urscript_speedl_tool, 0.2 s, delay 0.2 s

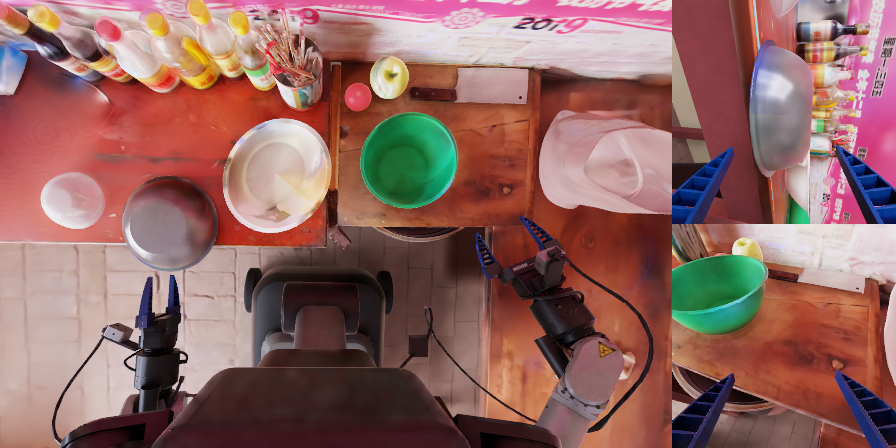R 406 729 -63, -30 56 77, 94 1 35, 102. L -357 785 -183, 1 18 98, -1 -98 18, 102. Camera 827, 5 100 -6, 100 -5 0

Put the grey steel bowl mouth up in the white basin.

speedl(in_tool([0.000, 0.000, 0.000, 0.00, 0.00, 0.00]), a=5) # right
rq_move(0) # right
speedl(in_tool([0.000, -0.002, 0.059, 0.00, 0.00, 0.00]), a=5) # left
rq_move(0) # left
